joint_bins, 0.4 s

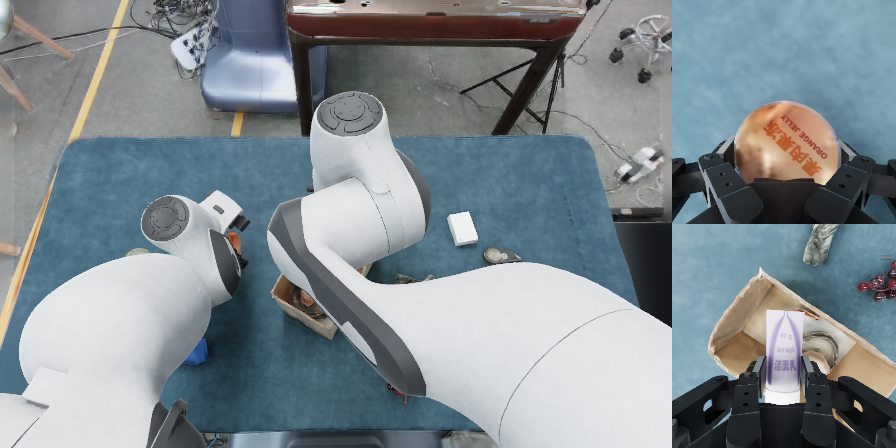R joints 1 7 23 -122 -4 128 65, 509 -24 227, 0 0 -100, -99 -11 0, 30. L joints -39 24 31 -138 -41 168 18, 529 239 54, 21 3 -98, -56 -81 -14, 76. Camera 245 -16 875, 39 0 -92, 3 -100 1

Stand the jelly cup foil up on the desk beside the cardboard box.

128 128 128 128 128 128 128 0 135 132 120 130 123 132 133 108
